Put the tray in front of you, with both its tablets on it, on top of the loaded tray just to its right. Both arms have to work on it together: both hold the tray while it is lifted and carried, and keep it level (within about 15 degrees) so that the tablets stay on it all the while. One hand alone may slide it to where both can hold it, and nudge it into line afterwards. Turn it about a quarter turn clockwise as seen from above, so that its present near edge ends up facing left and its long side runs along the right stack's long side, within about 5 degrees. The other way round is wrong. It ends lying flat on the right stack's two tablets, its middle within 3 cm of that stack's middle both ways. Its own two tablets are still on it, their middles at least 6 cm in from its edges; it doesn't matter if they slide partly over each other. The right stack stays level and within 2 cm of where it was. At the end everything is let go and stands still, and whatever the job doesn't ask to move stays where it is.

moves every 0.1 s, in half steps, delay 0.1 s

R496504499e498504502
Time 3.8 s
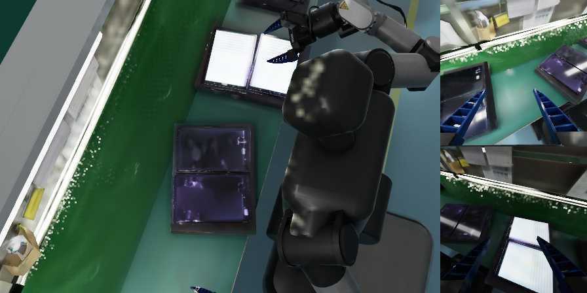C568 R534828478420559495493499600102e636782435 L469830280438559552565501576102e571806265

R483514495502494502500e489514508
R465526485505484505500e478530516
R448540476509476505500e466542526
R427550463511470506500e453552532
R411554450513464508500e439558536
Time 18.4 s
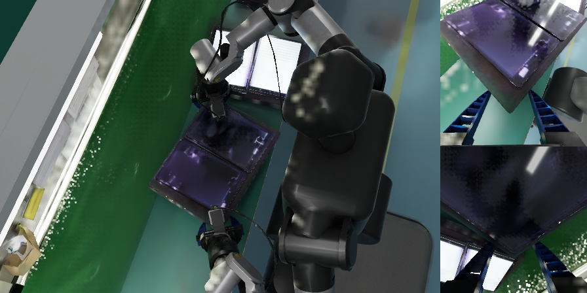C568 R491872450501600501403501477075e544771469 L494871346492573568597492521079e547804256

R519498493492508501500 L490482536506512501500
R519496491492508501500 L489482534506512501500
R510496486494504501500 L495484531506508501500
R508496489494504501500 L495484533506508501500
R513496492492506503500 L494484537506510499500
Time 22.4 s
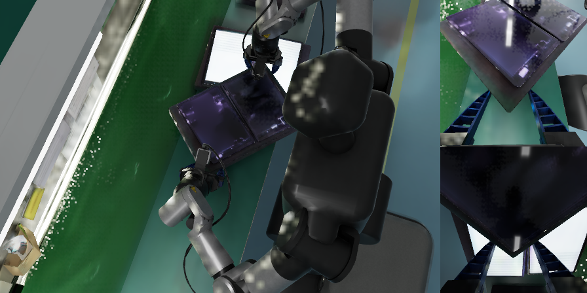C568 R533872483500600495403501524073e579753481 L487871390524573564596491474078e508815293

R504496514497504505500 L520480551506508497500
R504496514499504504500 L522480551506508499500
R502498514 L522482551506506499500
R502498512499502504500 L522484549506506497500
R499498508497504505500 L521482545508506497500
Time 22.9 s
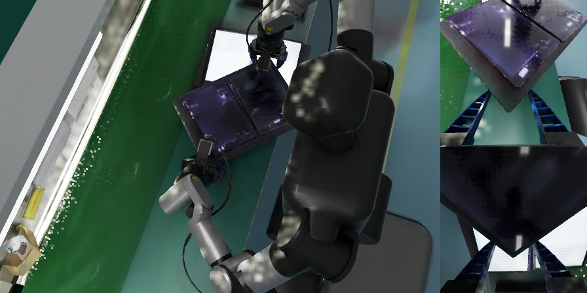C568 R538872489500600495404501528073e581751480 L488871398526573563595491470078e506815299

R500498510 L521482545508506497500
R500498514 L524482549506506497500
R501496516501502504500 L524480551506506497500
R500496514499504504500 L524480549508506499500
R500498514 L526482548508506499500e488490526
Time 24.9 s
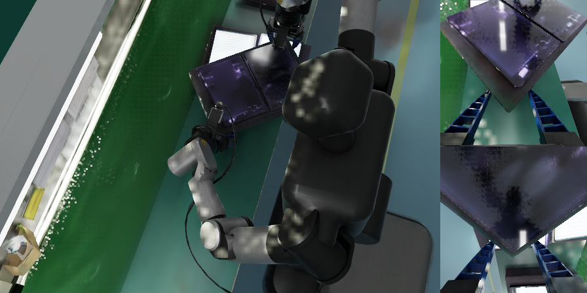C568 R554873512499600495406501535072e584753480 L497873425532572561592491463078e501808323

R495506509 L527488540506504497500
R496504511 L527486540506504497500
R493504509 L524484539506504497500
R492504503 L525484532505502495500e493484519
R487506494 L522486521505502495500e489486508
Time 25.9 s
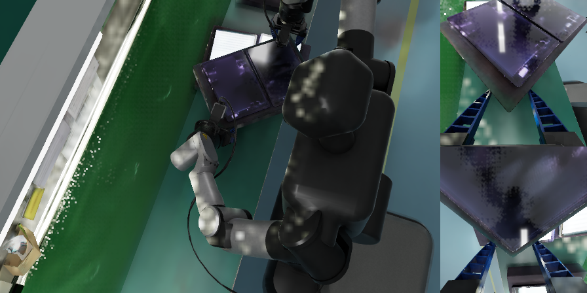C568 R557876516499600495407501536072e584757480 L499876430533572561592491461076e499805329

R477506485 L511494504504502497504e489490496
R478506487 L511494504
R480506489 L511496502
R480506491 L508498501
R480506491 L508500499
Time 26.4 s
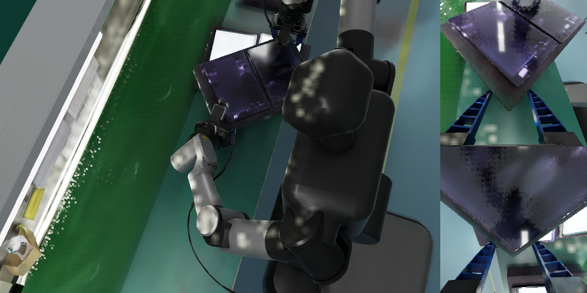C568 R557876516500600495407501536071e584757480 L499876429533571562592492461075e498804328

R481506493 L508502497500500498504
R483504493497502505504 L507504495
R483504493 L507506493e491494495
R483504495 L507508493e491492495
R483504497 L505510491
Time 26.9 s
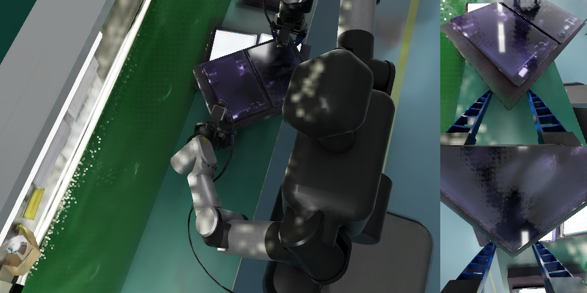C568 R558876516499600494407501536070e584758480 L499876429533570563592491461073e498804327

R483504497 L504512489498502500504
R484502499 L506512489
R484502499 L506510489498502498504
R484502499 L507506493498502498504
R484502499 L507506493
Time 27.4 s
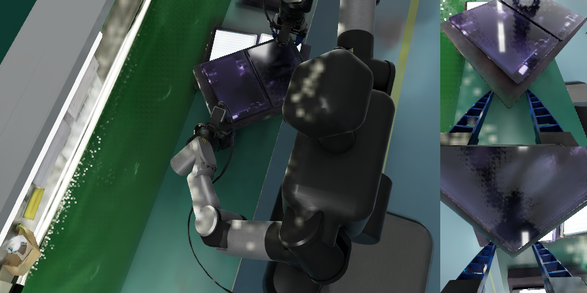C568 R558877516499600493407502536069e584758480 L499877428533570563592492461067e497804327

R484502499 L507504495500502498504
R484502499 L507504495
R484502499 L507504495
R484504499 L508504497498502498504
R484504499 L508504497
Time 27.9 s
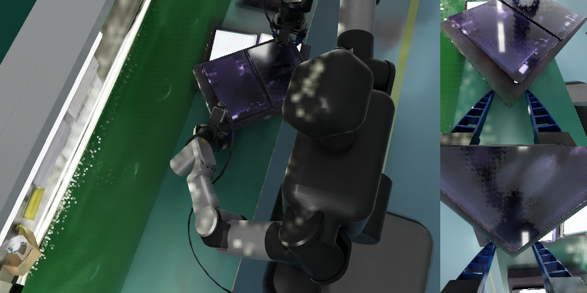C568 R558877516499600493407502536069e584758480 L498877428533570563592492461063e497804327

R484502499 L508502499500502500504
R483502497501498504504 L508500501500502500504
R483502497 L508500501
R483500497 L508500501
R483500497 L508500501
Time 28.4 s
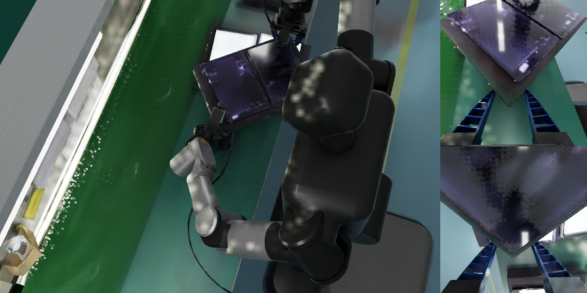C568 R557877516499600494407501536068e584758480 L498878428533571563592491461060e497804327

R491500495 L503500495500500500516
R499500492 L497502492500500500516
R499500492 L489500484500500500510
R497500492 L482496477
R497500494498500500504 L481494473
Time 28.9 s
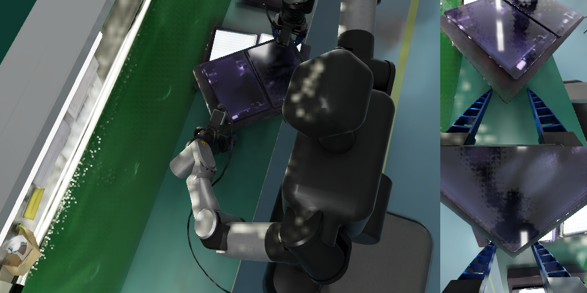C568 R558877516497600495407500536067e585757480 L498878424534571562591490461075e496804324

R497500494 L482494475
R497500494 L482496475
R497500494 L485496480
R497500494 L499496484502500502494
R497502494 L514496488502500502494
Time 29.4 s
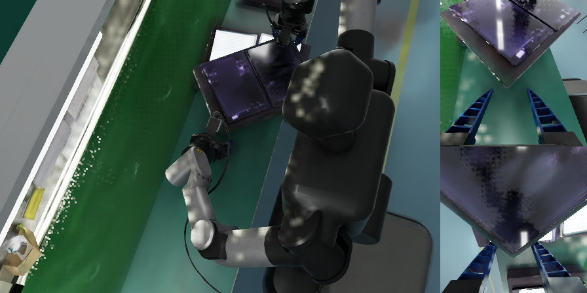C568 R558877516497600495407500536067e585757480 L497877419534570562591491461073e494804318

R497502494 L520500487500500502488
R497500494 L520502489500500502488e492496477
R497500494 L518500489500500502488
R497502494 L518498497502498502488
R497502494 L518498509505496503488
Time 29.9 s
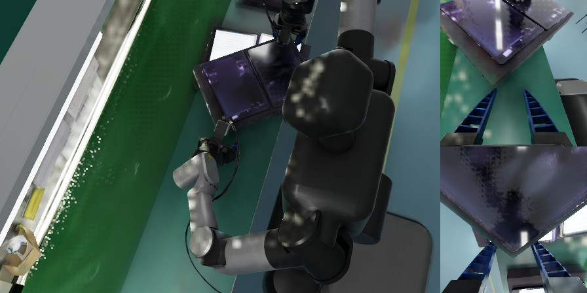C568 R558877516497600494407500536067e585758480 L503877416533570563592491461053e494804313

R497500494 L522500511505494503488
R497500494 L520500513505494503488
R497502494 L520500513504496501488
R497502494 L522500513504496501488
R497500494 L525498514506496501488
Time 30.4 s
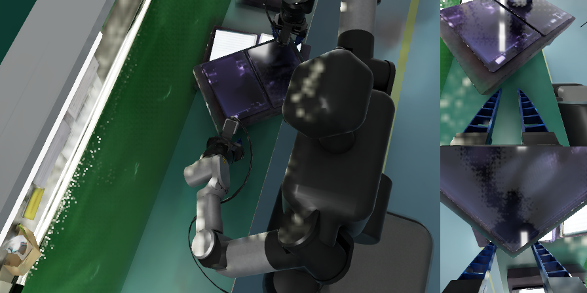C568 R558877516497600494407500536067e585758480 L509877419530569566594492466033e496806311

R497500494 L518498511504498501488
R497502494 L518498511504496501488
R497502494 L521498515505496503488
R497502494 L527498514504496501490
R497502494 L525496516506496501492
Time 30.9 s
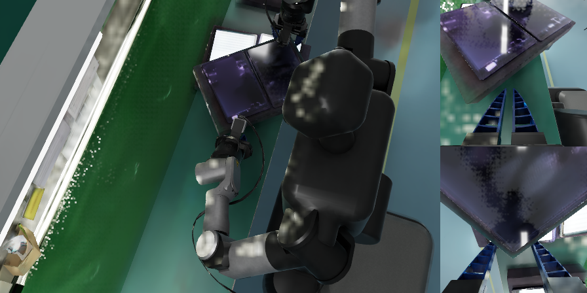C568 R558877516497600494407500536067e585758480 L515877422527568569595494469012e499809311

R497500494 L525498514506496501494
R497502494 L525500514504496501495
R497502494 L525498514504494501500
R497502494 L518496511504496501500
R497502494 L516498512504496501500
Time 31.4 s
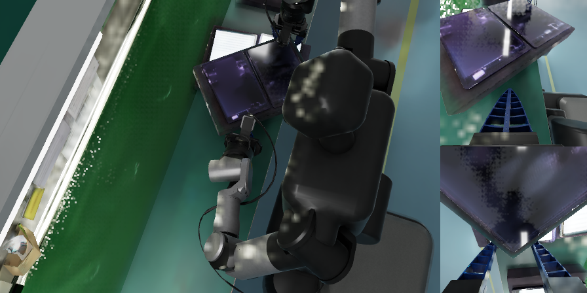C568 R558877516497600494407500536067e585758480 L521877425523565572596496473000e504813311

R497502494 L517498516504496501504
R497502494 L525498516506496501500
R497502494 L523498517506494501500
R497502494 L525498516504494501500
R497502494 L523498517504494501500
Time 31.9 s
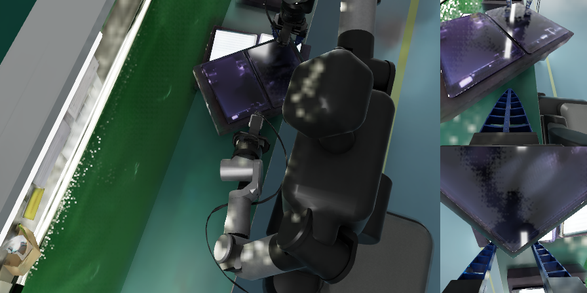C568 R558877516497600494407500536067e585758480 L527878428520563575597497477000e511818311

R497502494 L523498515506494499500
R497500494 L514500510
R497500494 L512500512504496501500
R497500494 L512500514505496503500
R497502494 L518500513e513506508
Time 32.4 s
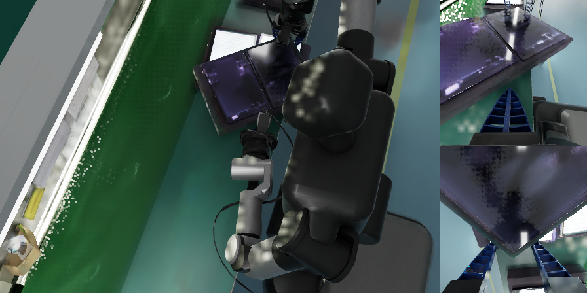C568 R558877516497600494407500536067e585758480 L533878431517561578598498480000e518821312

R497502494 L514502512502496500500e509502507
R495500495 L512502510502496502500
R495500495 L512500510
R497502494 L509502509504498501500
R497502494 L508502509
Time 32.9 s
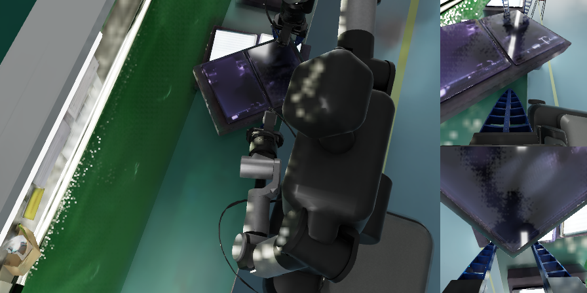C568 R558877516497600494407500536066e585757480 L537878433514559579599499483000e523823314

R495502495 L507502505502498502500
R495500495 L507500507
R497502494 L505500507502498500500
R495502495 L503500506
R495500495 L503500506502496502500
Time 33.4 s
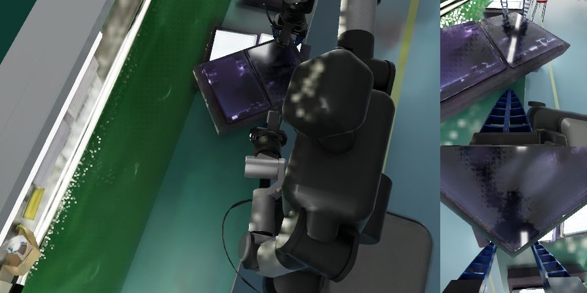C568 R558877516498600494407500536066e585757480 L540879434513558580599499484000e526824314

R495500495 L503500506
R495502495 L503500506e499500504
R495502495 L499500504e495498505
R495500495 L499500506
R495500495 L497500509
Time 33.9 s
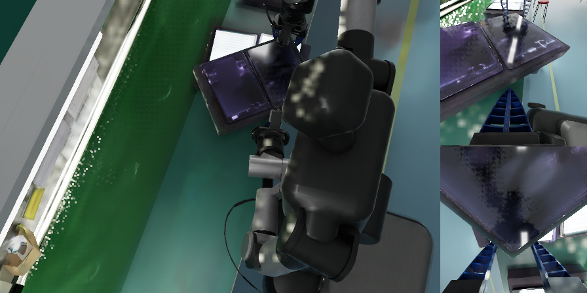C568 R558877516498600494407500536066e585757480 L541879435512558581599499486000e528824315

R495502495 L497500509
R495502495 L497500509
R495500495 L497498509
R495500495 L498498511
R495502495 L495500507
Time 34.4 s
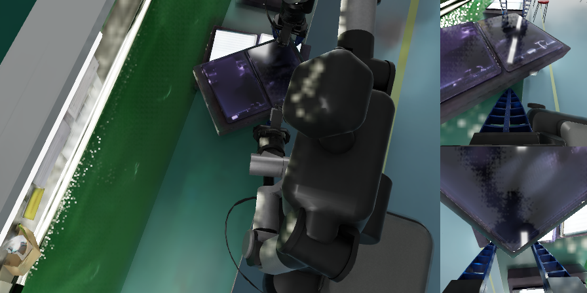C568 R558877516498600494407500536066e585758480 L542879437512558581599499486000e528824316

R495502495 L495498505
R495500497 L494498503
R495500497 L494498503
R495500495 L494498503
R495502497 L494498503
R497502496 L494498503
R497500496 L496500501
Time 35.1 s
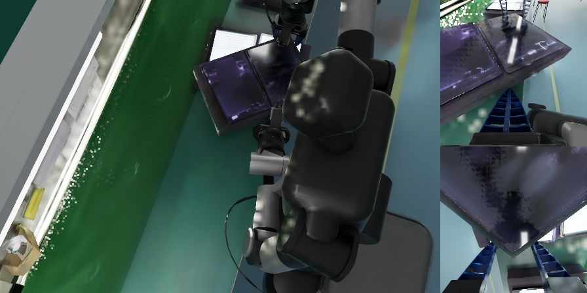C568 R558877516498600494407500536066e585758480 L542879438512558581599500486000e528824317

R495500497
R497500496
R497502496
R497500496
R497500496
R497500496
R499502494 L502492502
R499502492 L505486505
R499498492 L505482507
R500496490 L506484509
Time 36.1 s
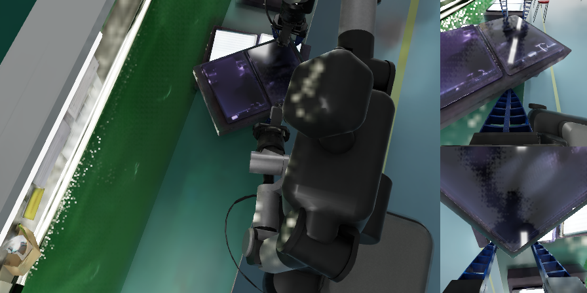C568 R558877516497600494407499536066e585757480 L541878438511558580599500486000e528824317

R501494492 L504482514
R501494492 L505476517
R501492492 L505470519
R500492490 L506466523506500499500
R503494491500502500500 L504462528508500499500
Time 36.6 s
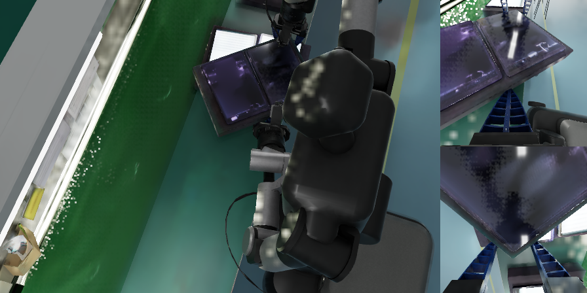C568 R557875515497600495407499536066e585755480 L541878438511561578599500486000e528824318

R505494491500504500500 L503456530510500498500
R510496486498506498504 L499456531512500498500
R516498483498508498500 L497454531512500498500
R521502478496514499500 L488458528514500500500e477492508
R524504472496518499500 L482460527514498500500e473492506
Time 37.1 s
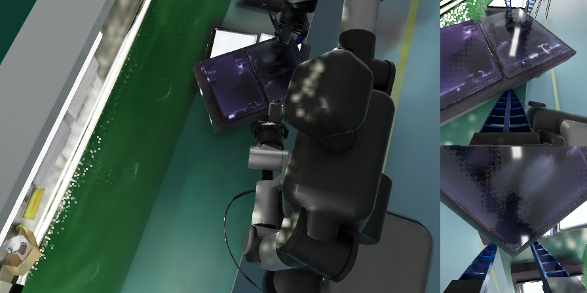C568 R559873515496600497409498542065e587752480 L539877439510561579599499488000e527823319

R523504468496520499500 L480464526514500500500
R522502470496516499500 L486466525514500498500
R519502469496516499500 L484466525514500498500
R517504467496518499500 L482466527514500498500
R517504465496518499500 L480466528512500500500
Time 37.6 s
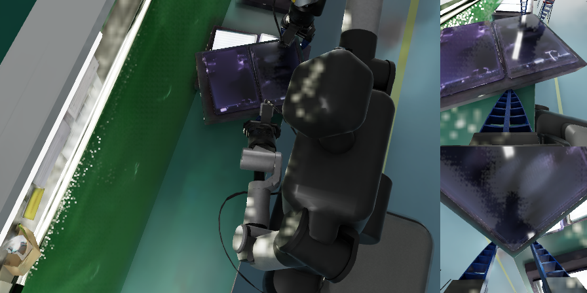C568 R565873511496600497420498559064e589748479 L531876440508558581600500490000e521821319

R515502467496516501500 L484466527512500500500
R513502468496514501504 L486466529514500498500
R513502466496516501500 L484466529514500498500
R509502466496516501500 L484466529514500498500
R509502466496516501500 L487468531512500498500
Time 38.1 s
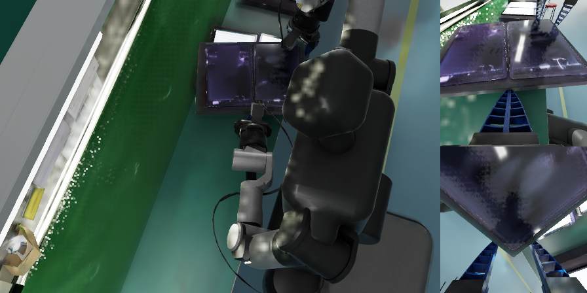C568 R569874506495600497431499572063e590745479 L523876442506555583600500492000e518820320

R505502467498516500500 L489470530512500498500
R503500469498516500500 L491468532512500498500
R499498472498514500500 L493468532512500498500
R498498476498512502504 L497468533512502498500
R496498478498510502500 L501470530512502498500e483486519
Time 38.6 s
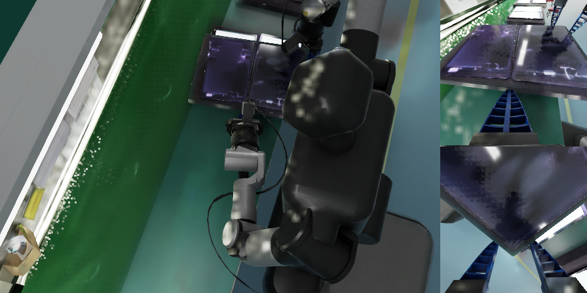C568 R572874501496600497442500581061e591742478 L517876444504553585600501495000e515818322

R495500483498508502500 L506474527510502498500
R500500500500500500500 L500500500500500500500
R500500500500500500504 L500500500
L504496501
R496498503502500502504 L505496503
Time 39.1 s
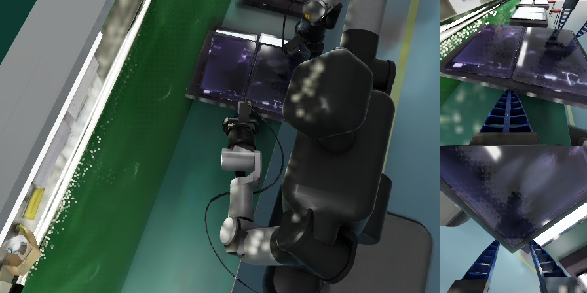C568 R573874498496600496445501584058e591742478 L514876444503553585600500496000e514817323

R496498503 L505496503
R496498503 L505496503
R496498503 L505496503
R496498503 L504496501
R499498504500498500526 L503492495
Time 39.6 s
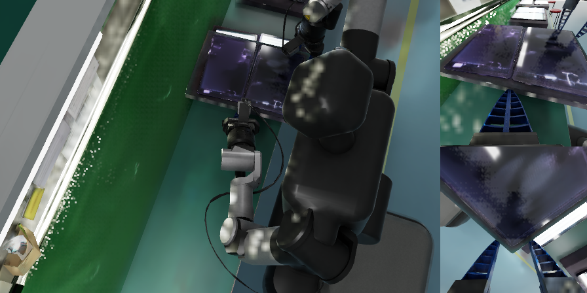C568 R573874498496600496446501584058e591741478 L514876444503553585600500496000e514817322

R499498506500498500526 L502488489
R502486510502500500535 L499488480500500502540
R506474511502500500521 L494490473498500502540
R504470512502500500510 L493492471498500500540
R506470511 L494488473498498500521
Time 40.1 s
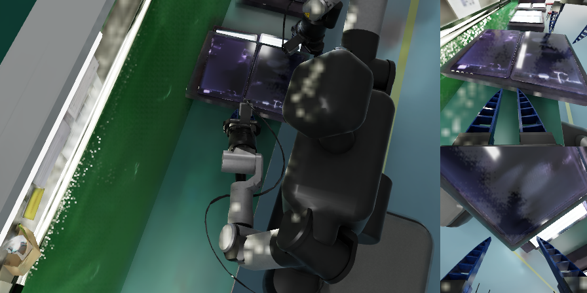C568 R572871497495600495445501584101e591739478 L515871441504551586600501495043e513818317

R506472509 L494492473498498500508
R496478503504496499500 L492498477498498500540e488496478
R487482494504492499500 L490504477496498501540
R480484489502492500500 L493504479496500503538
R482484491504492499500 L491504481498498500519
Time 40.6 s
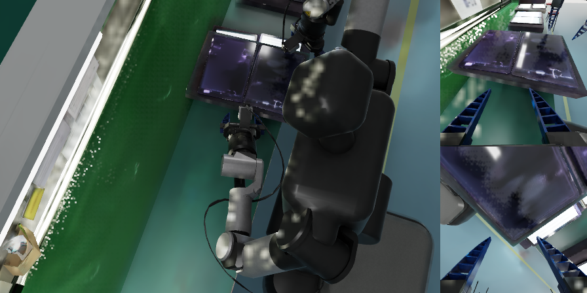C568 R571867495496600496443501582101e592735476 L515869437504552585600501495089e511818313

R482484491504492499500 L491506479498498500508
R482482489502492500500 L491504479
R482482491504490497500 L491504479
R489488498504494499500 L491506483496498501500
R487492494502494500500 L491506483
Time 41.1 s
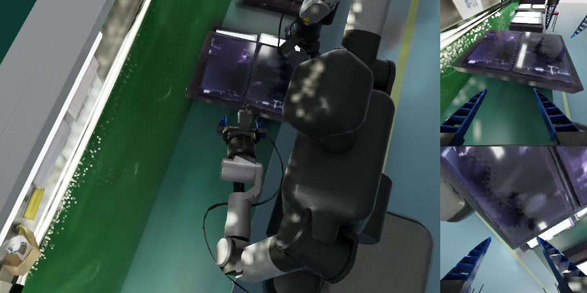C568 R566864491497600497437500578101e591732476 L514868433503552585600501496102e510818309

R487492492504492497500 L491504481
R478492489502492500500 L491504479496496501500
R478494487502492500500 L491504479
R480494489504492499500 L493502481
R479494485502492500500 L488506478
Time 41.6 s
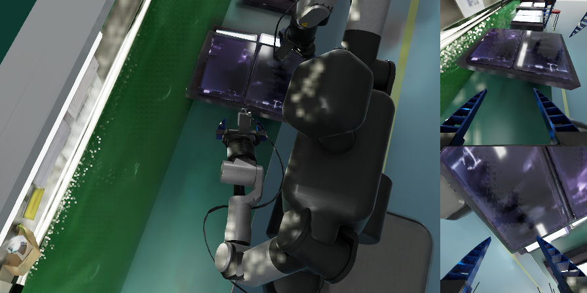C568 R561862487498600499433500574101e591732476 L513867430502553585600501497102e510818306

R479494485502492500500 L491506479
R485496492502492500500 L491506483
R484496490502492500500 L493504485498498498500
R482496491504492497500 L493504481
R479498485502492500500 L491504479496496501500
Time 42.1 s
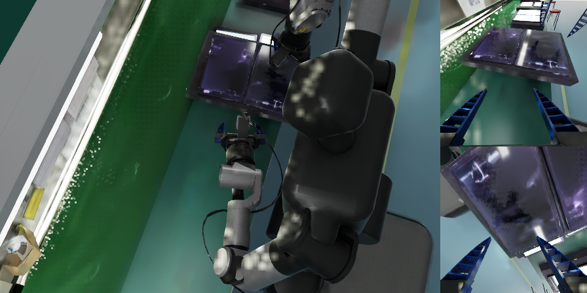C568 R556862482499600500428499569101e590733476 L512867426502553585600500497102e510817302

R477498485502492500500 L491504479
R480496487504492497500 L493502481
R475496486504492499500 L490506477
R477498485502492500500 L491506479
R484498490502494500500 L491504483
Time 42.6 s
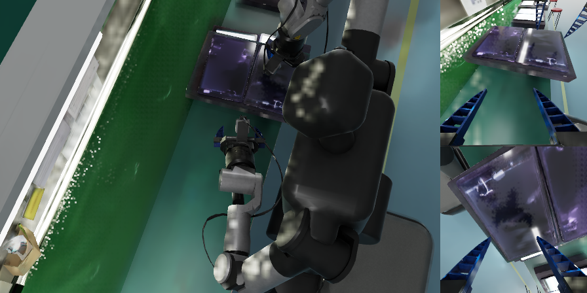C568 R551861477500600501423499564101e589736477 L511866423501554584600501498102e510817299

R485498492502494500500 L493502483496498499500
R482498491502492500500 L491504481e510504486
R478498487502492500500 L491504481e512504484
R477498485502492500500 L493504479498496500500
R477500485504492499500 L493504479
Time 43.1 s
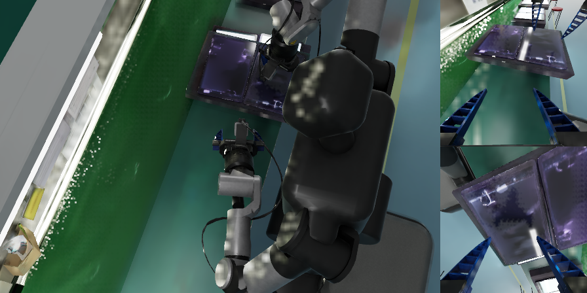C568 R546861473500600502419499559101e587740478 L511865419501555584600500499102e511817296

R478500487504492499500 L491504479496496501500
R477498485502492500500 L491504479
R483498493502494500500 L493504483
R483500493502494500500 L491506483
R482500489502492500500 L491504481
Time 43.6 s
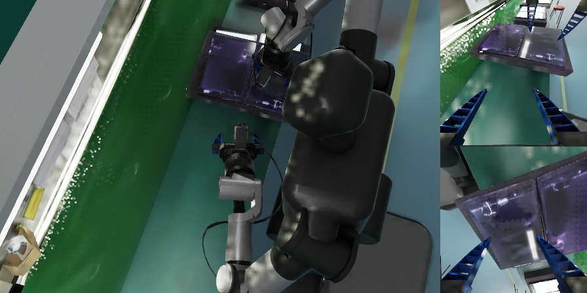C568 R541861469501600503416499554101e585744479 L510865416500555583600501500102e511817293

R477500485502492500500 L493504479
R478500487504492499500 L493504479496498499500
R477500485502492500500 L493502479
R477500485502492500500 L491502479
R478500487504492499500 L491504479498496500500
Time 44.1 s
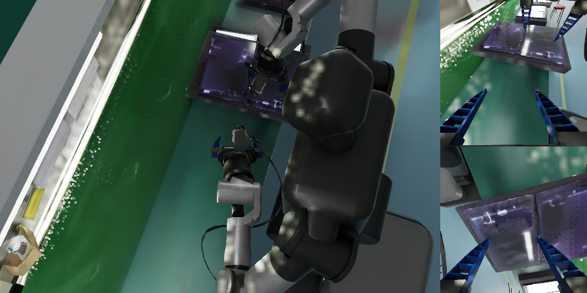C568 R536861464501600505412499548101e581750480 L509864412500556583600500500102e511815289

R482500491 L493504483
R482502491502494500500 L493504483
R480502489502494500500 L491504481
R478502487502492500500 L491504479
R478502489504492499500 L493504479496498501500
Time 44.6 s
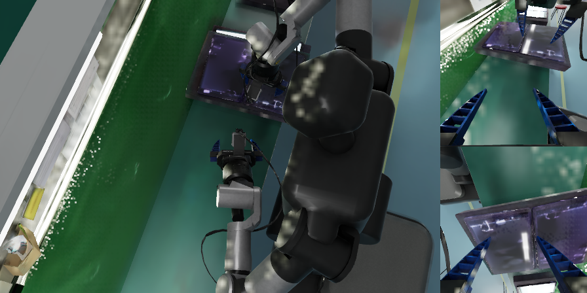C568 R531862459501600506409499542101e577755480 L508863409499556583600500502102e511815286

R478502489504492499500 L493504479
R478504487502494498500 L493504481
R480504489502494498500 L491504479
R485502492 L493502483496498501500
R485504494504494499500 L493504483
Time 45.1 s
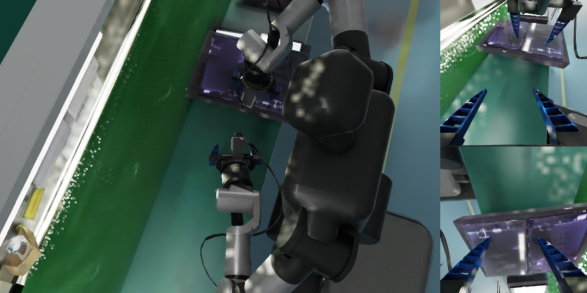C568 R526862454502600507407499537101e572761480 L507863406498557582600500502102e511813283

R483506493504492499500 L493502483
R482506487502492498500 L491504479498496500500
R480506489504494497500 L493502479
R480506487504494499500 L493504479
R480506487502492500500e466500493 L493502479496498501500
